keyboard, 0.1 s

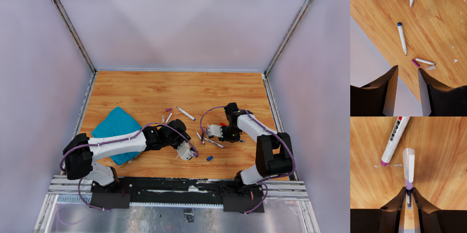R 281 941 409, -9 100 2, 1 -2 100, 9. L 9 829 411, 50 75 44, -59 66 -47, 31. Camera 970, -1 86 51, 100 1 0

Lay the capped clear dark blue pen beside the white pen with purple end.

R> f1 x9
